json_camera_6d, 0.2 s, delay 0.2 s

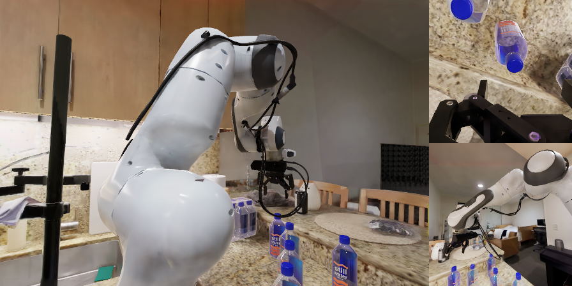R 264 229 905, 13 98 16, -81 1 59, 88. Camera 452, 1 -100 4
{"arm": {"position": [0.264, 0.229, 0.905], "rotation": [-0.576, 0.205, -0.791, -0.807, 0.006, 0.590], "gripper": 0.088}}

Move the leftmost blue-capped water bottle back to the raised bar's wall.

{"arm": {"position": [0.265, 0.230, 0.906], "rotation": [-0.576, 0.204, -0.792, -0.808, 0.005, 0.589], "gripper": 0.088}}
